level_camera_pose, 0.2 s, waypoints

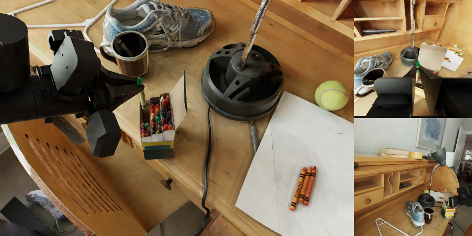R -58 380 254, 85 37 38, 41 1 -91, 5. Camera 550, 1 89 46, 100 -1 0
R485595314585537538541501409005

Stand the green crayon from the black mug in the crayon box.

R485596314584537539541501409000
